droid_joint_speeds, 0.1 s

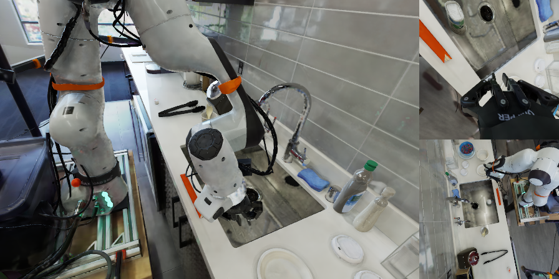R joints -3 9 -33 -146 73 162 14, 384 -305 262, 40 -1 -92, 80 -48 36, 26. Camera 123 -592 803, 34 75 -57, 93 -37 6

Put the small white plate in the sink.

[-0.11, 0.15, 0.00, 0.14, 0.25, 0.02, -0.27, 0.71]
